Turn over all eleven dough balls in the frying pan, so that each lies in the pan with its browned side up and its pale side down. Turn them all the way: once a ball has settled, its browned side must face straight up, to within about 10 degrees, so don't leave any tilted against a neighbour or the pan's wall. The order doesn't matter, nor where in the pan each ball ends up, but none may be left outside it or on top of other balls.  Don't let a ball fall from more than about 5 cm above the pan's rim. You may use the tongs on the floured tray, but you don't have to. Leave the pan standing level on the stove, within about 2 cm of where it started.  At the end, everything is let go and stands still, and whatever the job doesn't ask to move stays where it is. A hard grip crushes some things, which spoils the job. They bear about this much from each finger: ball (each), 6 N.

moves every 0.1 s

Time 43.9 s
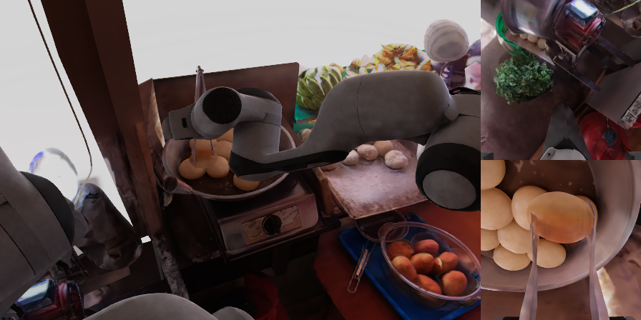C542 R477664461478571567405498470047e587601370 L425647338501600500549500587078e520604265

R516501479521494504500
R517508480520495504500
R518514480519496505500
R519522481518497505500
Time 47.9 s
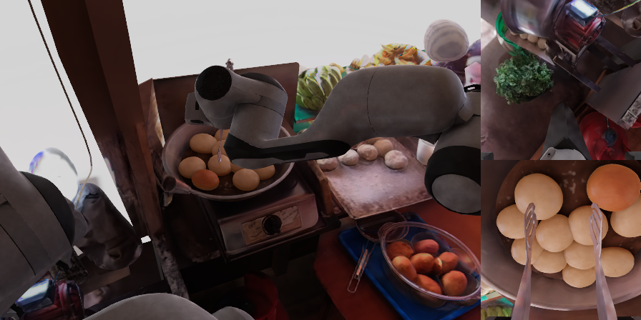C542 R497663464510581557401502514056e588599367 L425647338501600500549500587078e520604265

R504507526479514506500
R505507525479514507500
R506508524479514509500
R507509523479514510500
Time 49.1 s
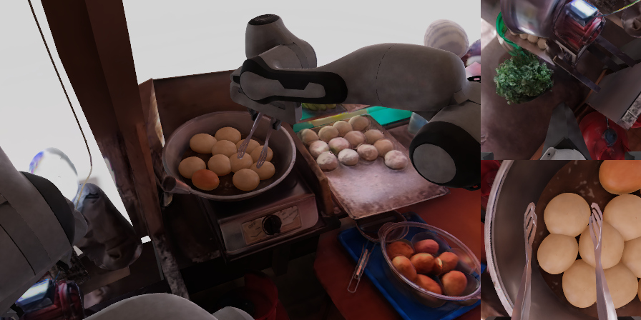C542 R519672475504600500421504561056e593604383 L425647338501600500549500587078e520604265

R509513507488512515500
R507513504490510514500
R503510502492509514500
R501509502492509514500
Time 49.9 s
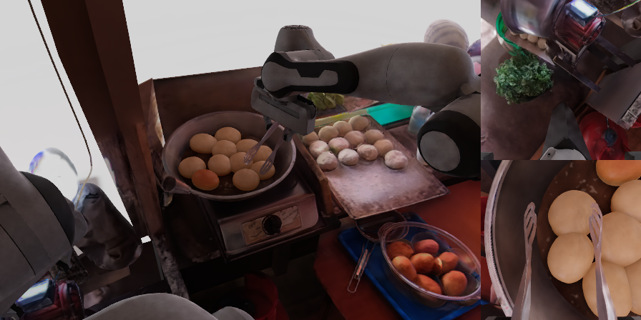C542 R527681475490598483432506573056e598604387 L425647338501600500549500587078e520604265

R496502505497503512500
R496502506497502512500
R495502507498501512500
R495499507499500511500
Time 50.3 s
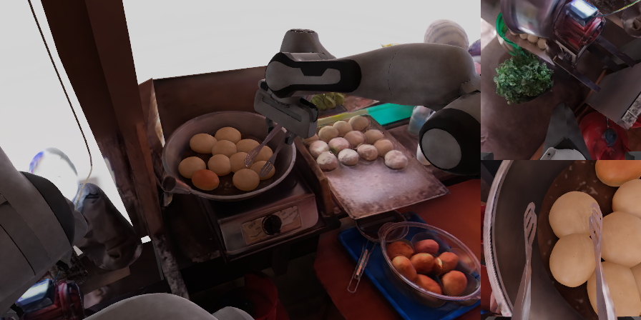C542 R528684475486597480434506575056e599604388 L425647338501600500549500587078e520604265

R494497508500500510500
R492495508501500509500
R492495508501499509500
R492495508501499509500
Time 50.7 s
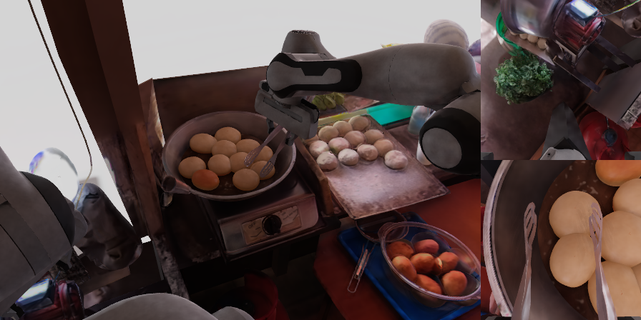C542 R529684475485597479434506575056e599604388 L425647338501600500549500587078e520604265

R492495508501499509500
R495495507501500507500
R497497505501500504500
R498498502
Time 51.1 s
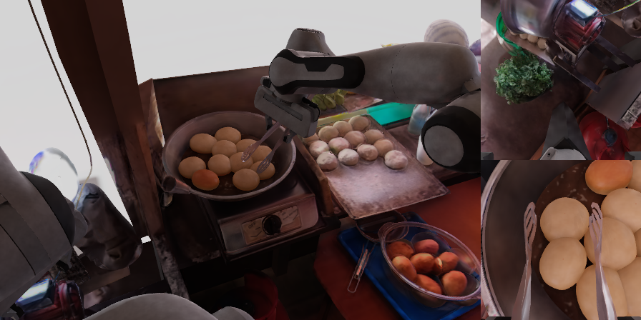C542 R527683477478596480434501575056e601604389 L425647338501600500549500587078e520604265

R498499500
R498499499
hold
hold
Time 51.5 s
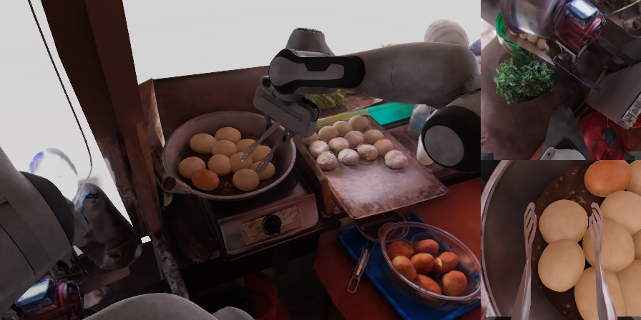C542 R527683477478595480433500575056e601604388 L425647338501600500549500587078e520604265

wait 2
R501498495501506497500
R502496490503511495500
R503495485505515493500
R504494481506517491500
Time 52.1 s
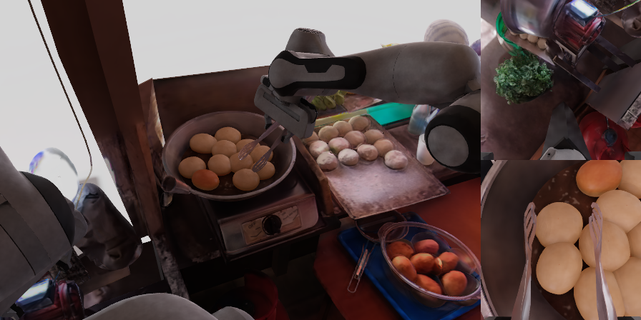C542 R526682475477596484441500580056e601602386 L425647338501600500549500587078e520604265

R503505482505512491500
R501516486503507493500
R502518492502504494500
R502522497502503495500
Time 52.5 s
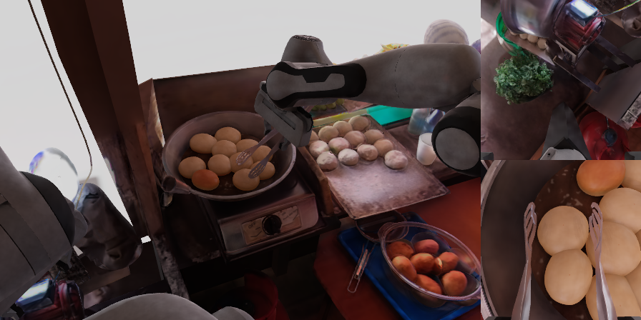C542 R525684470479597486446500584056e601599383 L425647338501600500549500587078e520604265

R501521500502502495500
R499520500503502496500
R497520500502501496500
R496516501502501496500
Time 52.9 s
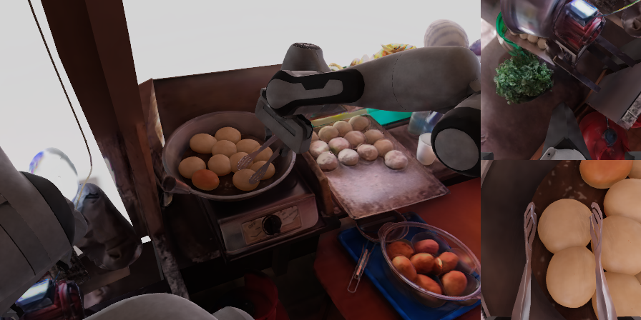C542 R525688469480597487447500585056e600599383 L425647338501600500549500587078e520604265

R496515502502501496500
R496514503502501496500
R496515502502501496500
R496515502502501496500
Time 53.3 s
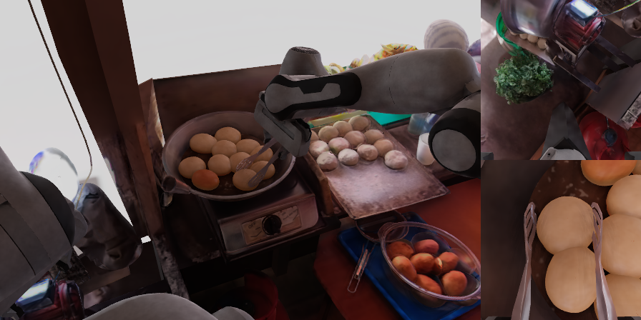C542 R525690469480597487447500585056e600600383 L425647338501600500549500587078e520604265

R496514502502501496500
R496513502501501496500
R497510502501501496500
R497509502501501497500
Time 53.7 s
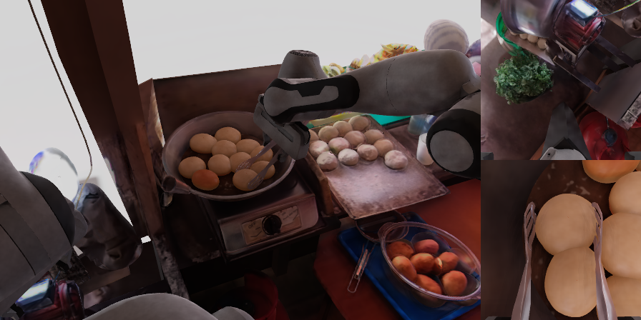C542 R524692469480597487446500584056e599601383 L425647338501600500549500587078e520604265

R497507503502501497500
R497507503502501497500
R497507503501501497495
R498507502501501497495
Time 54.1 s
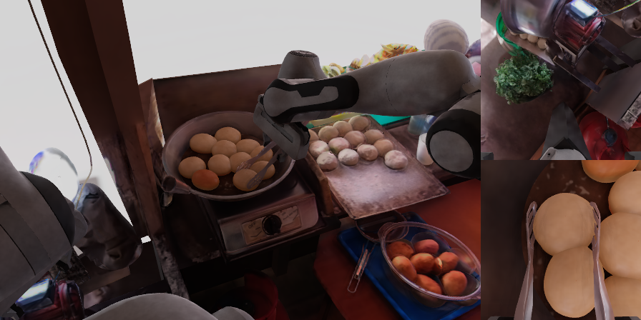C542 R524693469480597488447500585052e599601383 L425647338501600500549500587078e520604265

R498506502501501497495
R498505503501501497495
R498502503501501498495
R498500503501500499495
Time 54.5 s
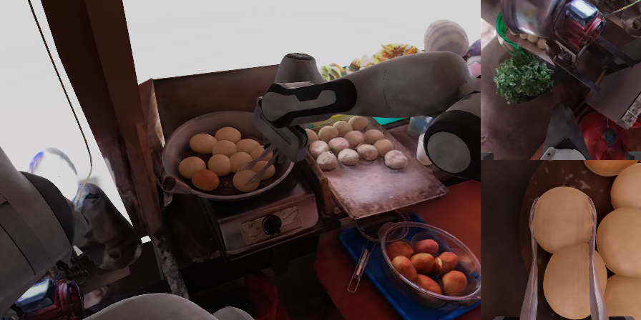C542 R524694469483598489448501585047e598601384 L425647338501600500549500587078e520604265

R498499503500500500495
R499499503500500500495
R500500502500500500509
hold
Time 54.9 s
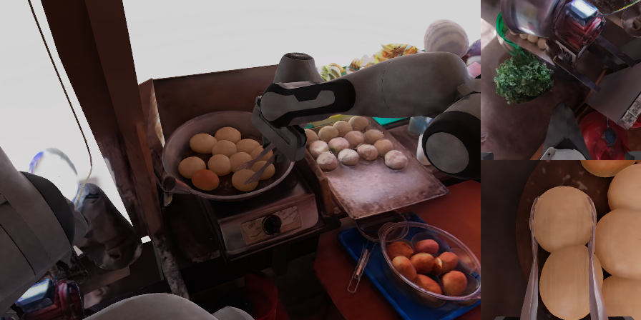C542 R523694469483598489447500585046e598602384 L425647338501600500549500587078e520604265

hold
hold
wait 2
R499482498503500495500
R497465497505500490500
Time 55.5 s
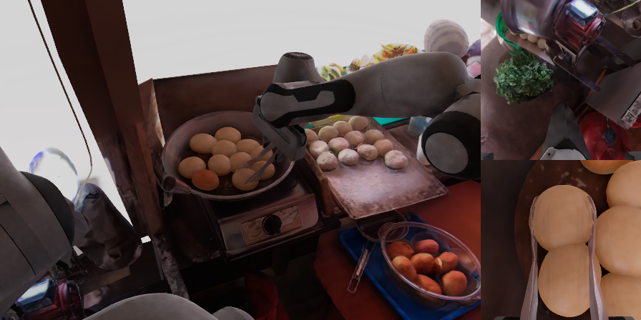C542 R523693470485598491448500585046e598602383 L425647338501600500549500587078e520604265

R492445494509500485500
R489430490511499482500
R486430488512496481500
R485437488512493481500
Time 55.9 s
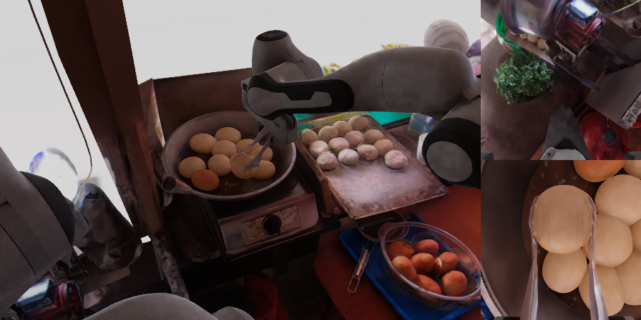C542 R520678469502600501447500584046e595600379 L425647338501600500549500587078e520604265

R485457491511489483500
R485474494511486484500
R485487495511484484500
R484493495512483484500
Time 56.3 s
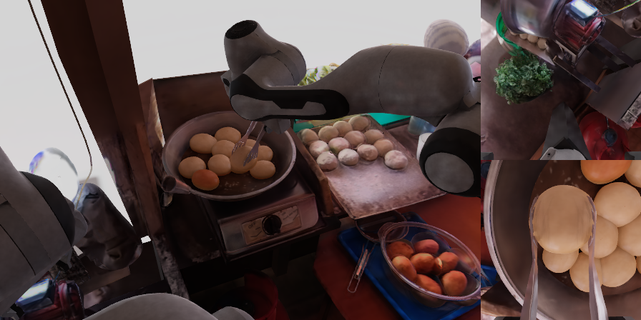C542 R514666467520596519435498576046e591600375 L425647338501600500549500587078e520604265

R483496494512482484500
R482495492512482485500
R484494490512481485500
R485493490513481486500
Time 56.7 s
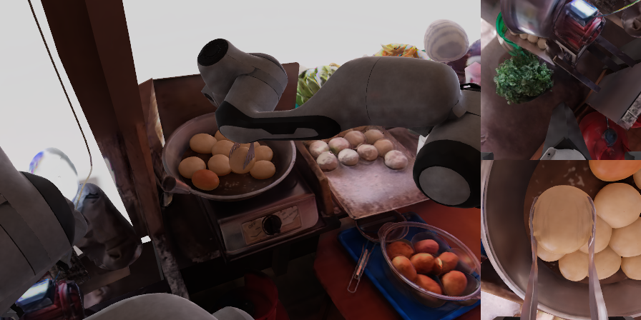C542 R508664464529588537423499564046e587602372 L425647338501600500549500587078e520604265

R487494488514481487500
R488496487514480488500
R491499484514480489500
R494501481515481489500
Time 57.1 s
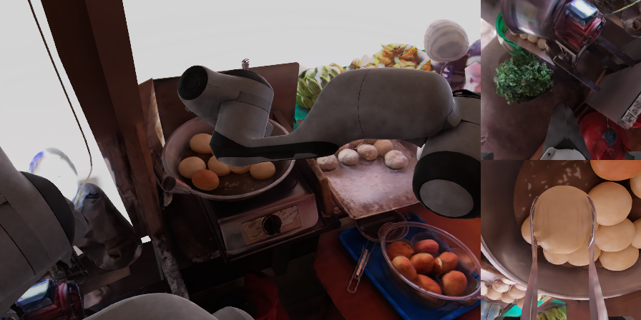C542 R502663462531575558413499549046e585601367 L425647338501600500549500587078e520604265

R499501478515481491500
R502500475515482492500
R505500473515482493500
R507500473516482493500
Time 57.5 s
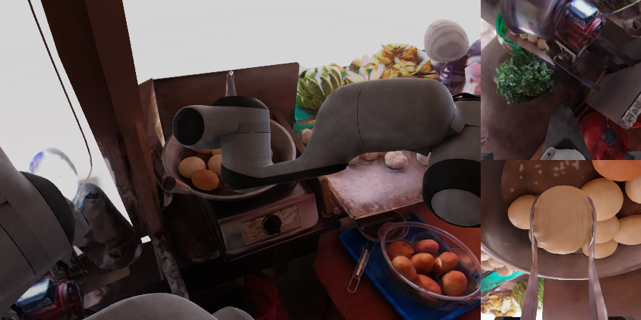C542 R498663458527561574406500535046e585600363 L425647338501600500549500587078e520604265

R509504472516482494500
R510509471517483495500
R512523471517488495500
R513534472517492495500
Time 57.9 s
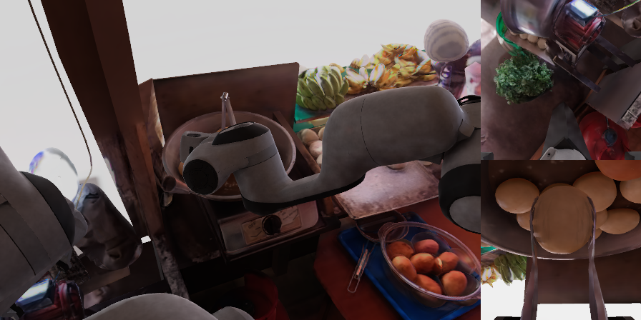C542 R496665451516540590402499518046e586597358 L425647338501600500549500587078e520604265

R512534476513495496500
R511537479514498496500
R508539481516499495500
R507533486514500495500
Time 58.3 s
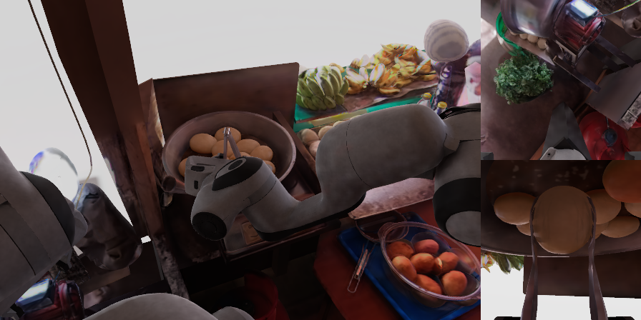C542 R497676445514524596401499514046e583599355 L425647338501600500549500587078e520604265

R506534486515500495500
R505533486517501495500
R506526489515501496500
R506522490512501496500e484516497
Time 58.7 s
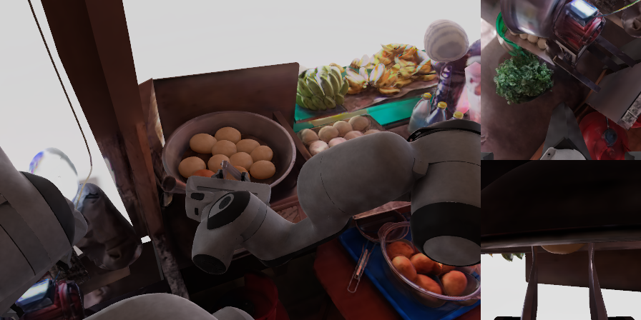C542 R497685441514508599401499514046e576605353 L425647338501600500549500587078e520604265

R505513495507500497514
R505506499503500498507
R505501500
R505500500499501498495
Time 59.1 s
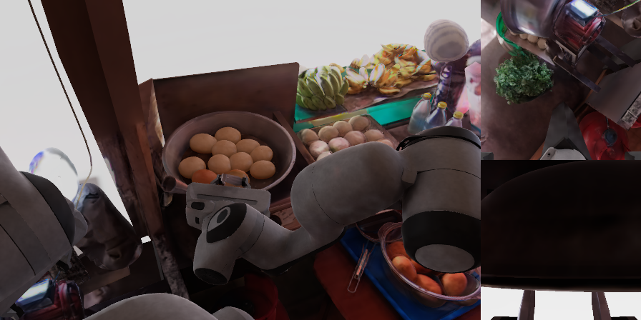C542 R497687440513503599401499514054e573607352 L425647338501600500549500587078e520604265

R506501500
R507502500
R507502500
R506502500
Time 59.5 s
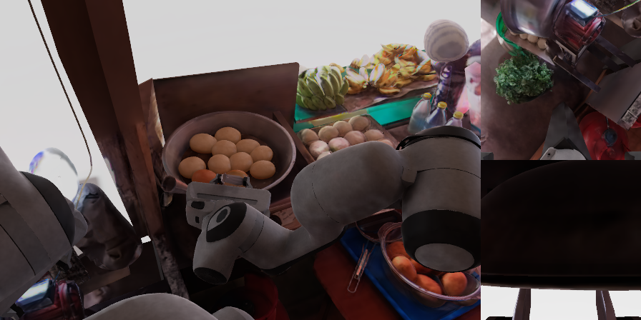C542 R497687441514503599401499514055e573607352 L425647338501600500549500587078e520604265

R505502499
R504501499
R503499498
R503481502494500500500
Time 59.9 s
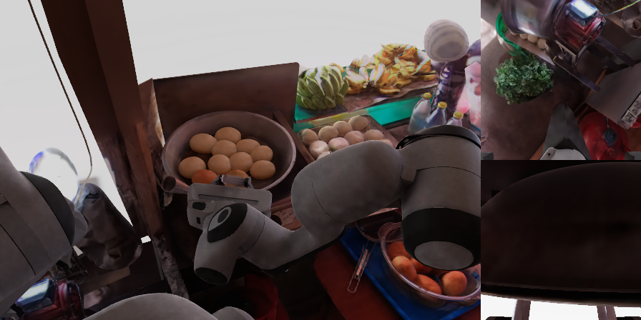C542 R498687441515503599401501515056e574607353 L425647338501600500549500587078e520604265

R503464506489500502500
R504447512481500504500
R506438516475501505500
R508439518471501506500
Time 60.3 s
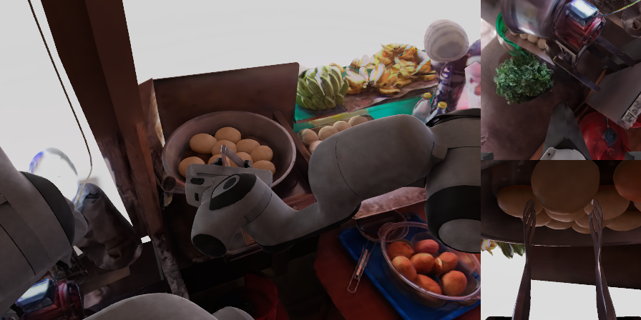C542 R498673445515518597401502515056e582599355 L425647338501600500549500587078e520604265

R507444518470500507500
R504464518471500507500
R501482519472500507500
R497496521472500507500
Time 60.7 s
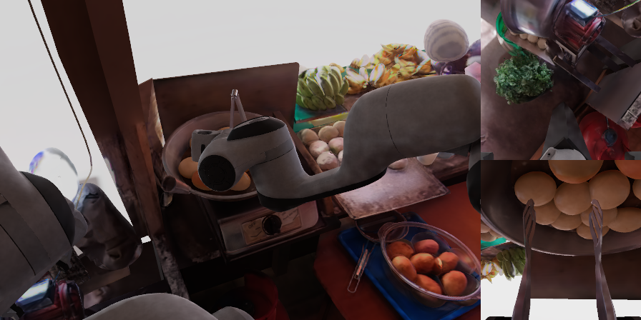C542 R502660451514546588401502515056e594592358 L425647338501600500549500587078e520604265

R495503524472500506500
R493504526473500507500
R492502527473500507500
R490503528474500507500
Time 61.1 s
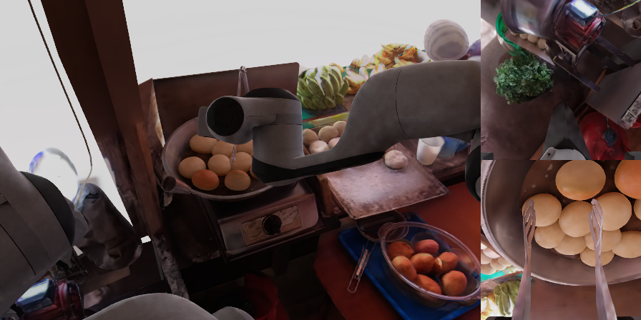C542 R505660457513569571401504515056e597592362 L425647338501600500549500587078e520604265

R488505529474500507500
R487508530474500508500
R486511531474501508500
R487515531474501507500
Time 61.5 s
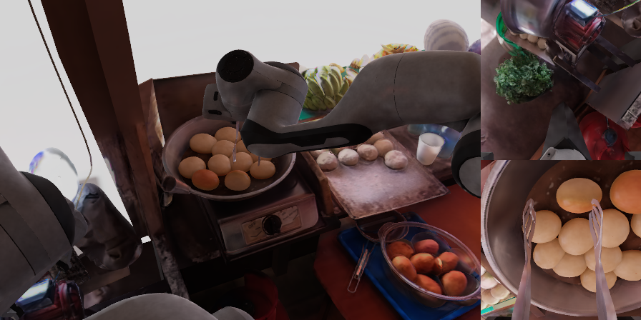C542 R506661464509586549401503514056e596594368 L425647338501600500549500587078e520604265

R487517530474502506500
R486523529474501506500
R485526529475501506500
R484521523482501506500
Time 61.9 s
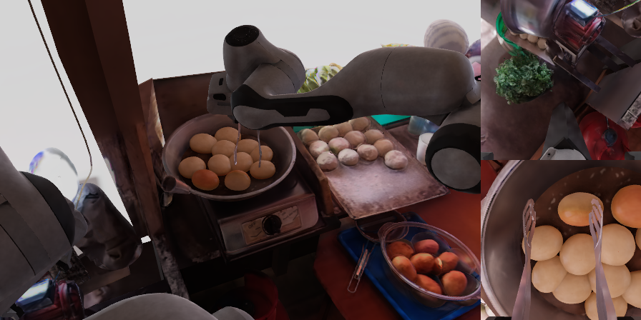C542 R508666470507596526401503514056e593600377 L425647338501600500549500587078e520604265

R484521521483501506500
R484519517484502506500
R485517515485501505500
R486514515487501505500
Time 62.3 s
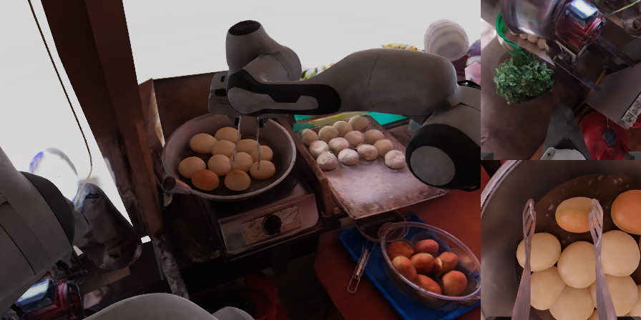C542 R507671473505599512401504514056e591606384 L425647338501600500549500587078e520604265

R486514513490501505500
R486513511491501505500
R487512509492501505500
R487512509492501505500
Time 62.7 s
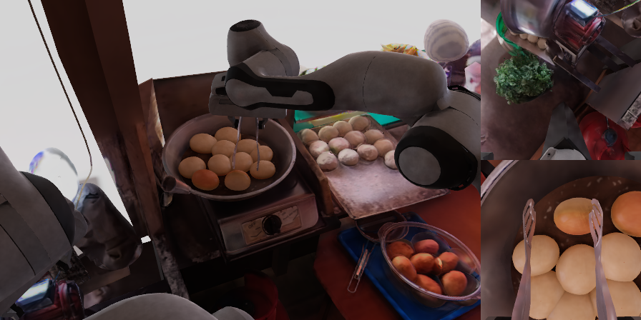C542 R507675476504600503401504513056e589612388 L425647338501600500549500587078e520604265

R488511509493501505500
R488510508494502505500
R488508507495502504500
R488506505496501504500
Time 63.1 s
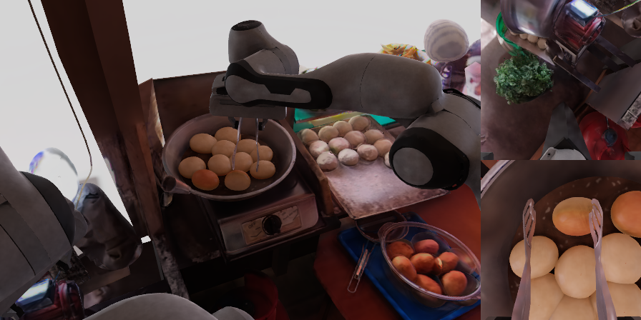C542 R507677477503600499401503514056e588615391 L425647338501600500549500587078e520604265

R488504504497501504500
R488503504498501504500
R489503504498501504500
R490503503498501504500
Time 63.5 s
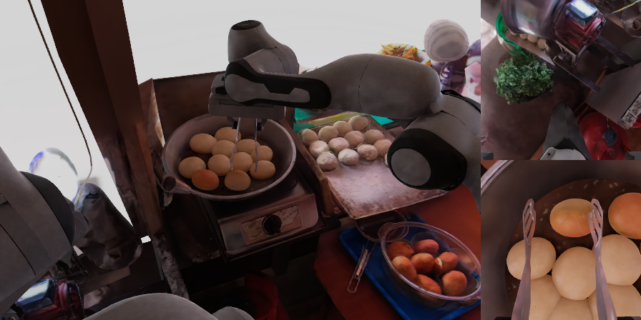C542 R506677477502600497401502514056e588616391 L425647338501600500549500587078e520604265

R491503504499501503500
R494501504
R496499504
R498498502
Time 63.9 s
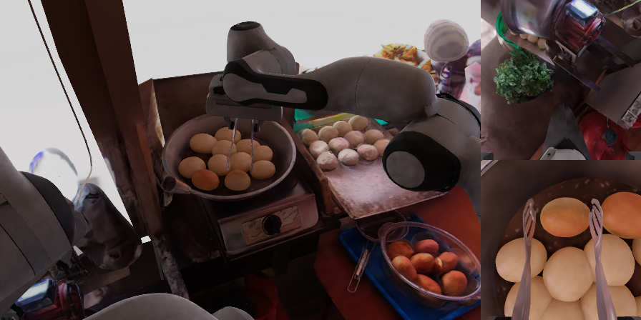C542 R504678478500600496401500514056e587618393 L425647338501600500549500587078e520604265

R500497501
R501498500
R502499499
hold
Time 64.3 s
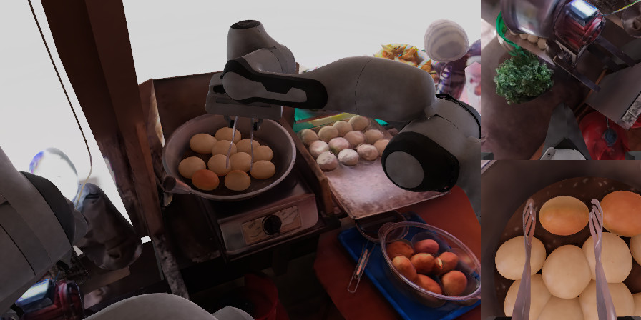C542 R504677478499600497401500515056e587619393 L425647338501600500549500587078e520604265

R501500498
R501500498
R501500498
R501500498
R501500498
R501500498
R501500498
R501500498
hold
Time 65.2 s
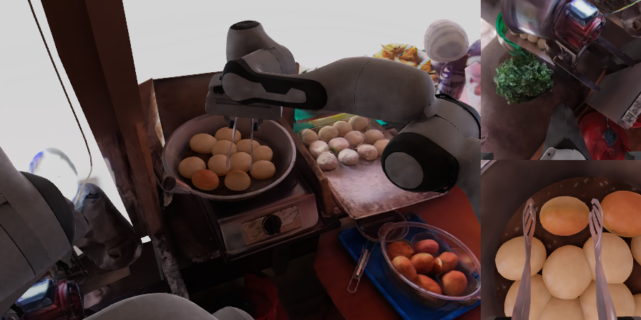C542 R504678478500600497401500515056e587619393 L425647338501600500549500587078e520604265

hold
hold
hold
hold
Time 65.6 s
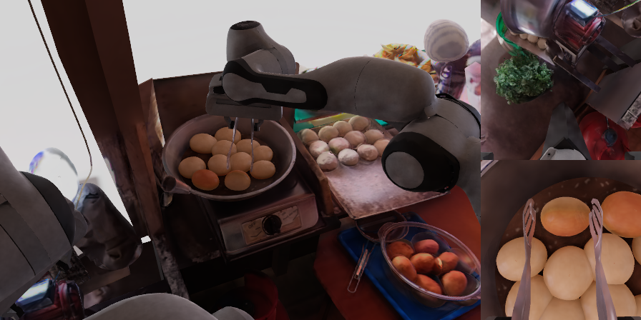C542 R504678478500600497401501514056e587618392 L425647338501600500549500587078e520604265

hold
hold
hold
hold
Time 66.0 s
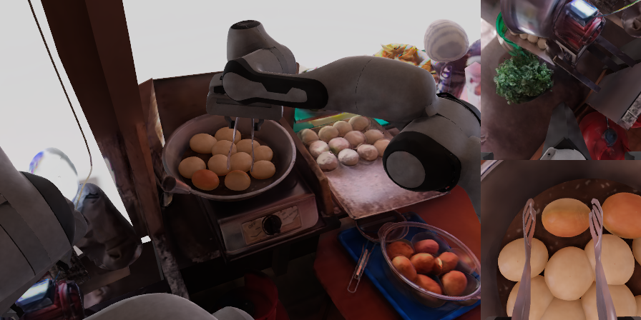C542 R504677478500600497401501514056e587618392 L425647338501600500549500587078e520604265

hold
R497509501502500500500
R494518500505500500500
R495527497504500499500
R497532494503500499500
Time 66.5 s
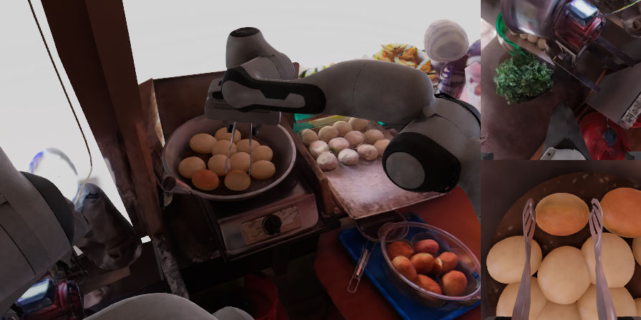C542 R503682477499600498401499514056e586618392 L425647338501600500549500587078e520604265

R499527493502501498500
R500522495502501498500
R501512497502501498500
R500506499503502499500
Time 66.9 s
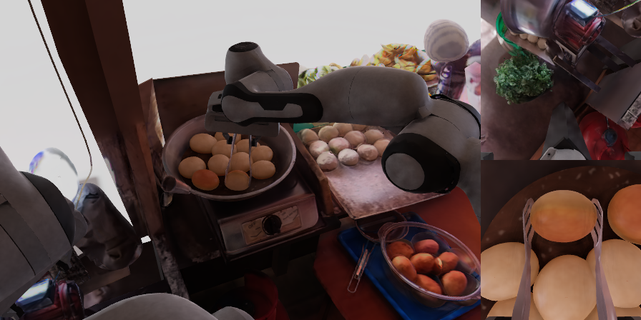C542 R503690475499600498401500513056e586618391 L425647338501600500549500587078e520604265

R500501500503502499500
R500499500503502499500
R500498500502501498500
R500499500502501498500
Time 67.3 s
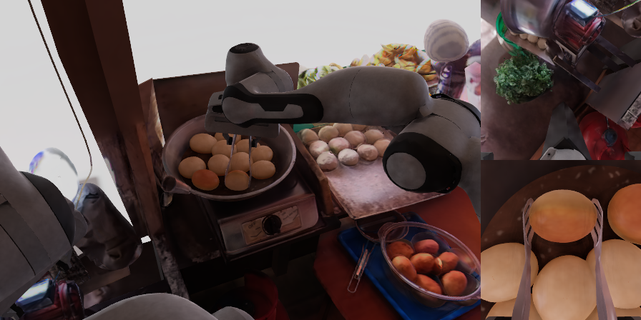C542 R503690475499600499401499514056e586617391 L425647338501600500549500587078e520604265

R500499501502501498495
R500500501502501498495
R500501501501500499495
R500501501501500499495
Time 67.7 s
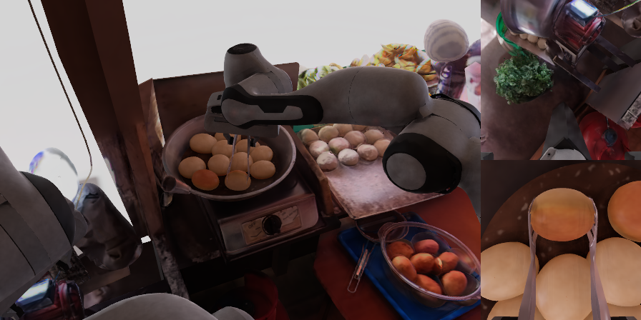C542 R503689475500600500401500515048e586617391 L425647338501600500549500587078e520604265

R500501501500500500495
R500501500500500500495
R500501500500500500495
R500501500500500500495
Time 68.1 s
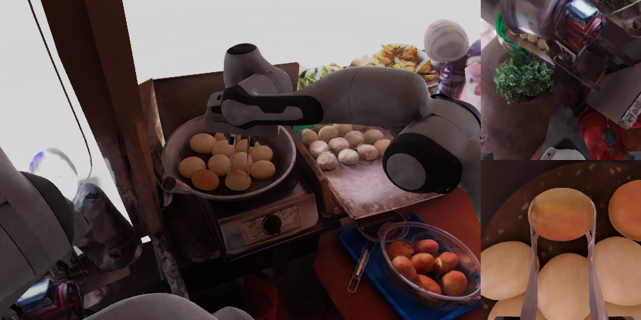C542 R503689475501600501401501515046e586617391 L425647338501600500549500587078e520604265

R499484497505500500509
R499468494510500499500
R498449487517500498500
R498435481521500497500
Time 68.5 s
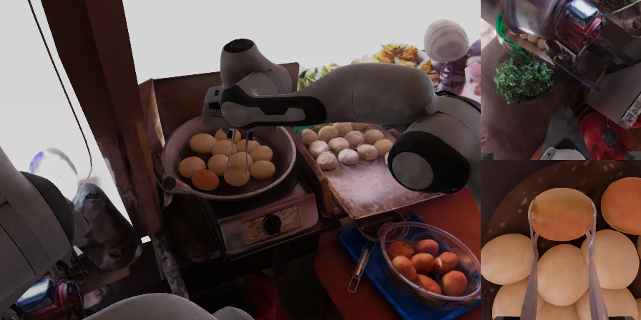C542 R501681475502599513401500514047e587613387 L425647338501600500549500587078e520604265

R498438474523498497500
R498446470524497496500
R497465468524496497500
R497481468523495497500
